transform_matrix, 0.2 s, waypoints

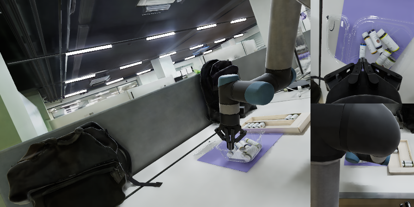R 550 37 52, 28 10 -96, -90 -32 -29, 2. Camera 71 598 381, 86 -51 -5, -49 -79 -37
matrix: 0.337 -0.900 0.276 0.550 -0.941 -0.323 0.098 0.037 0.000 -0.293 -0.956 0.052; gripper: 0.002

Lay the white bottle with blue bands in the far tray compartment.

matrix: 0.337 -0.900 0.276 0.551 -0.941 -0.323 0.098 0.037 0.001 -0.293 -0.956 0.052; gripper: 0.027
